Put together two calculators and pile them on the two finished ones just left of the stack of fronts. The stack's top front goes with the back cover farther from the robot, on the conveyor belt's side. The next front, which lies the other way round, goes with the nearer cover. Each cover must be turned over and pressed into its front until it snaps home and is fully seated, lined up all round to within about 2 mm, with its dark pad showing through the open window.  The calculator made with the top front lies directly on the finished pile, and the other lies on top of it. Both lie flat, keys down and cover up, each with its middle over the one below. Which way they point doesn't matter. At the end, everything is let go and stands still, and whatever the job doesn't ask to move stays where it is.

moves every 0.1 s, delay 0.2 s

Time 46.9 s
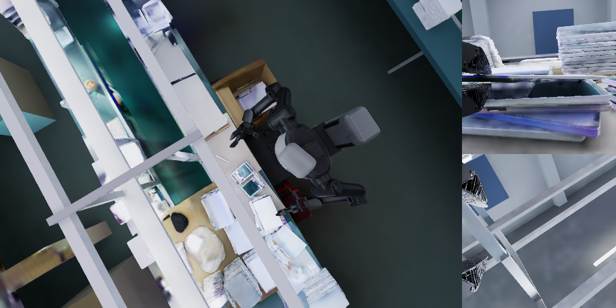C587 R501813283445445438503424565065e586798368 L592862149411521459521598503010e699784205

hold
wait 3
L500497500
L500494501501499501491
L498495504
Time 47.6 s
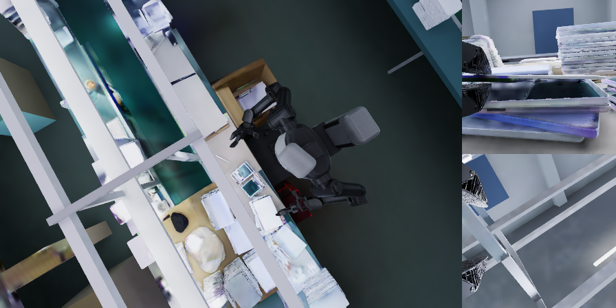C587 R501813283445445438503424565065e586798368 L592862150411521459522598503010e700784205

L496497506
L495499506
L495499504
L496500502501500501491
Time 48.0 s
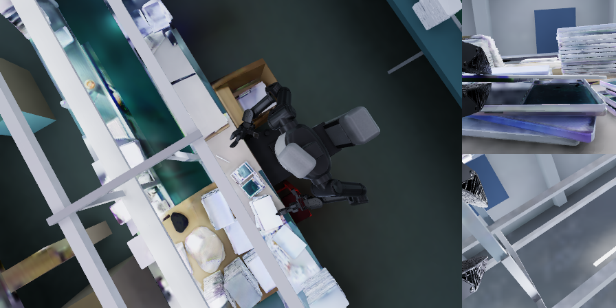C587 R501813283445445438503424565065e586798368 L591861151412521458522598505010e700784206

L497502501502500502491
L497503500503500502491
L496503499
L493500499
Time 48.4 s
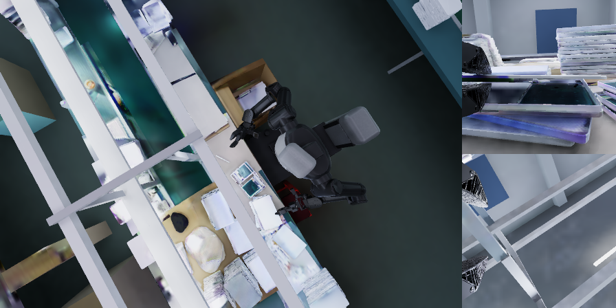C587 R501813283445445438503424565065e586798368 L591862152412521458520598507010e700784207

L491499499
L491499499
L491499499
L493500499
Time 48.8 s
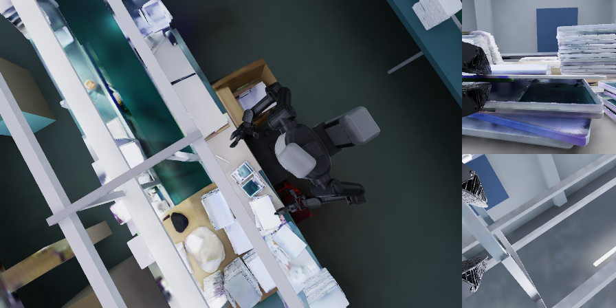C587 R501813283445445438503424565065e586798368 L589862151412522458520598508010e699786206

L495500499500501501491
L496500499503501495514
L497499500505500490505
L496495500506500487517
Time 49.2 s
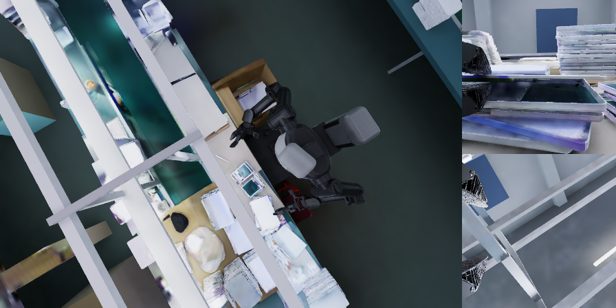C587 R501813283445445438503424565065e586798368 L587863151412523459521597509011e698786205

L495494499507501485513
L493493498507501484522
L493494497507501484516
L493496498506501485513
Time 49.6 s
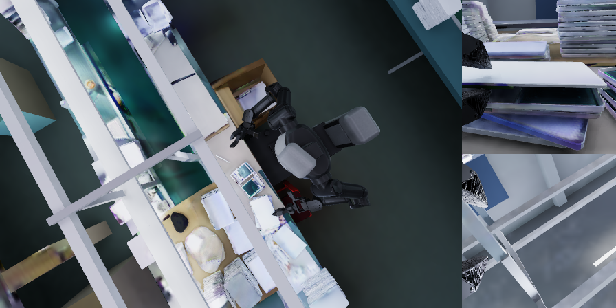C587 R501813283445445438503424565065e586798368 L586864150420547463542589520028e701781202

L494498498506501485506
L498498501504501490500
L502497502502501495500
L508499504
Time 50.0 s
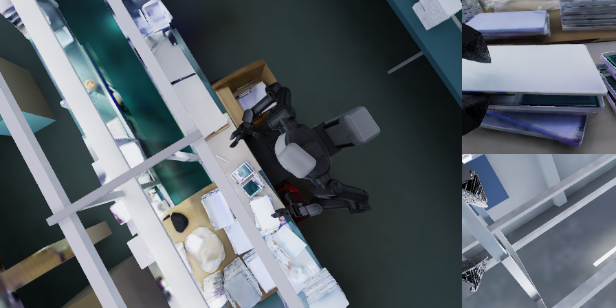C587 R501813283445445438503424565065e586798368 L585864150433567469561574528042e700778196

L510498504
L510495505501500497500
L508492504502500494500
L498485502506500486500
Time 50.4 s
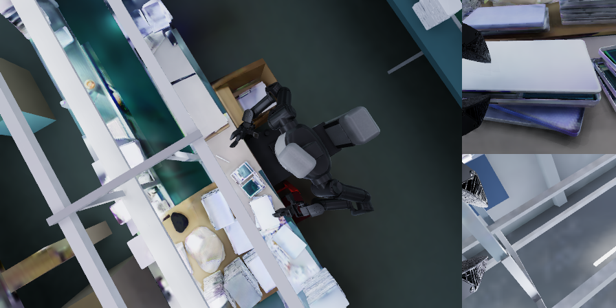C587 R501813283445445438503424565065e586798368 L589864152436571471565570530042e701776195

L492482501510500478500
L471484499510502476506
L460495499511502473506
L460500501510503478506
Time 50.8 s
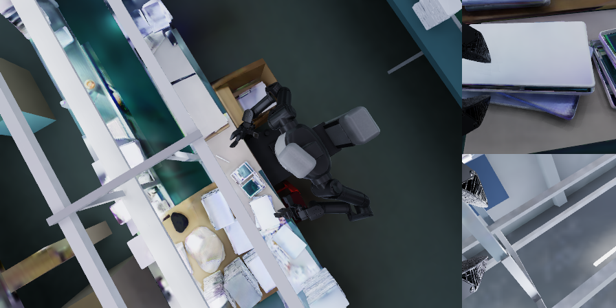C587 R501813283445445438503424565065e586798368 L590861154459589481580545539043e696776185

L475500497505502486500
L476501496505501485500
L478507498506500485500
L473508495504500489500
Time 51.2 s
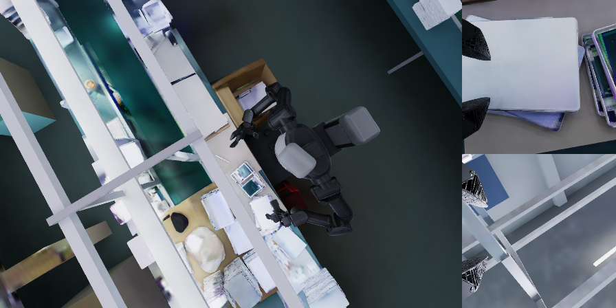C587 R501813283445445438503424565065e586798368 L580862154487599494590514541049e672784162

L482511496502500495500
L488510496
L496510498e495497496
L498509499e497494494
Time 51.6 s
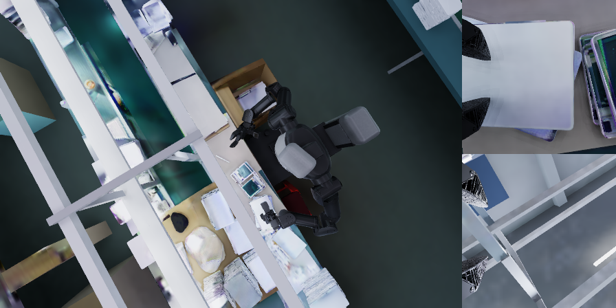C587 R501813283445445438503424565065e586798368 L573865153500600500591500542049e657792160

L501508497
L501508498
L501505499
L500504499
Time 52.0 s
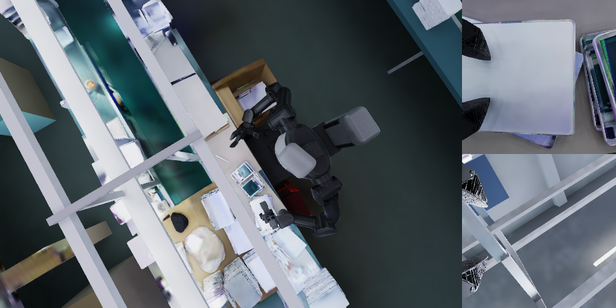C587 R501813283445445438503424565065e586798368 L572869153500600500591500542049e655792158

L501503499
L501503499
L501503499
L501503499
L501503499
L501503499
L501494499
L501484499
L503470499500501500508
L504460497500501501508
L508458495499500501521e510468483
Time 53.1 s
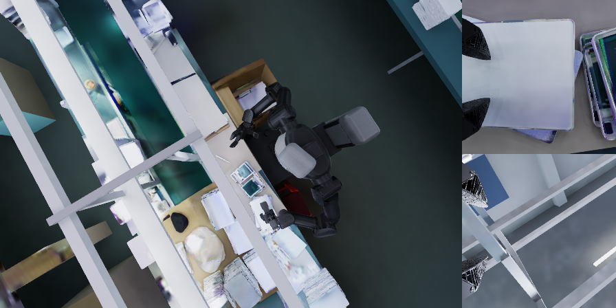C587 R501813283445445438503424565065e586798368 L573865154501600501591499542051e656789157

L512460496499500501518e512462483
L513463495498500501526
L513466496498500501518
L510475497499501501517
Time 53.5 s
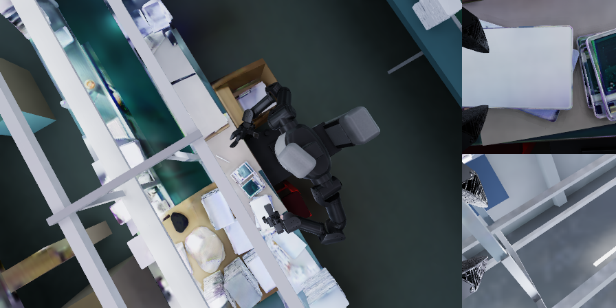C587 R501813283445445438503424565065e586798368 L577849153501600501591499542072e660778152

L506482496499501501510e505471492
L503491497499500500506e501482495
L501496497
hold
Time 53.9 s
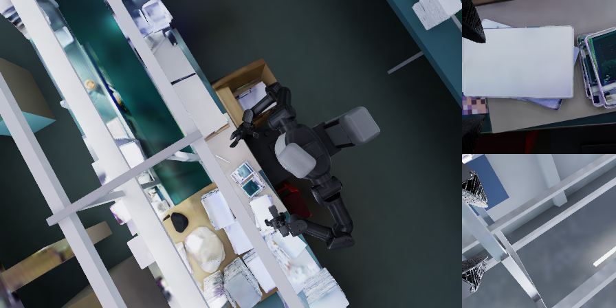C587 R501813283445445438503424565065e586798368 L581840153500600501591500542091e664767149

hold
hold
hold
hold
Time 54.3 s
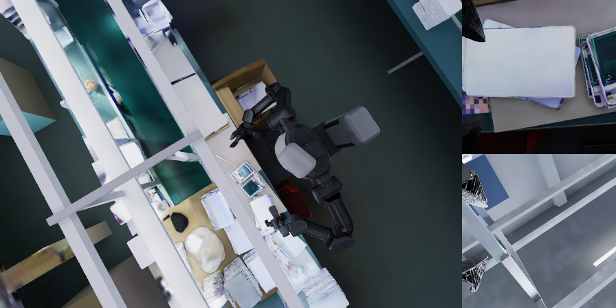C587 R501813283445445438503424565065e586798368 L581840153500600501591500542092e664766149

hold
hold
hold
hold
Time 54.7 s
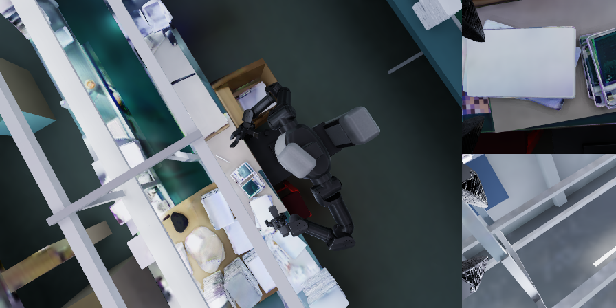C587 R501813283445445438503424565065e586798368 L581840153500600500591500542092e664766149

hold
hold
hold
hold
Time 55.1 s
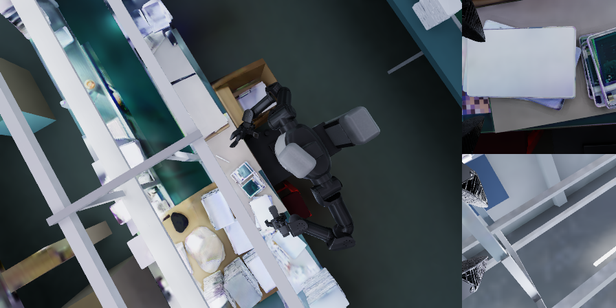C587 R501813283445445438503424565065e586798368 L581840153500600500591500542092e664766149

hold
hold
hold
hold
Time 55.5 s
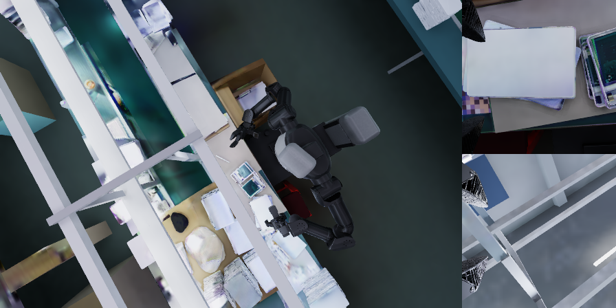C587 R501813283445445438503424565065e586798368 L581840153500600500591500542092e664766149

done
